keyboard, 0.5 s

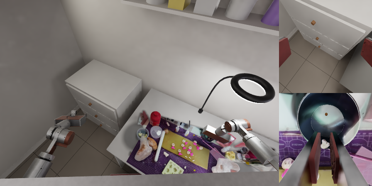R 523 996 381, 6 99 15, 86 3 -50, 10. L -430 817 477, -2 69 72, 100 1 1, 84. Base. Camera 1053, -1 77 64, 100 1 0

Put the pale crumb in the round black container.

R> d13 f3 w14 e1 x10
